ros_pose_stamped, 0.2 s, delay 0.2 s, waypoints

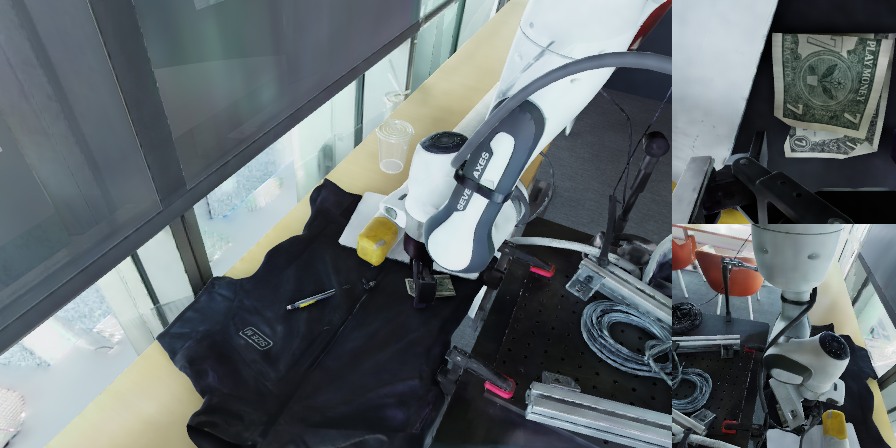R 478 -9 26, 0 0 -100, -55 83 0, 88. Camera 298 551 747, 40 -60 -69, -83 -55 0
pose: {position: {x: 0.4785, y: -0.0087, z: 0.0260}, orientation: {x: 0.289, y: -0.957, z: 0.001, w: 0.002}}
gripper: {position: 0.0884}

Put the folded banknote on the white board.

pose: {position: {x: 0.4790, y: -0.0083, z: 0.0160}, orientation: {x: 0.288, y: -0.958, z: 0.001, w: 0.000}}
